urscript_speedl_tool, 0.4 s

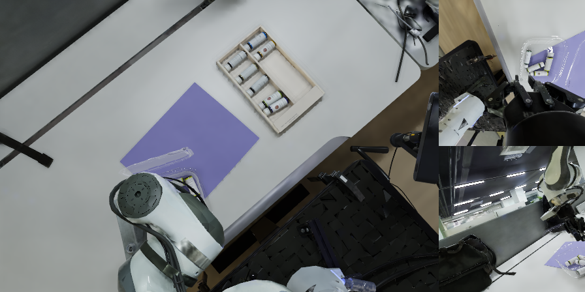R -82 837 -78, 10 97 -21, -31 23 92, 28. Camera 1001, 0 99 12, 100 0 0

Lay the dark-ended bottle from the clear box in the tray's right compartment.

speedl(in_tool([0.048, 0.052, 0.106, 0.07, -0.09, 0.05]), a=5)
rq_move(166)
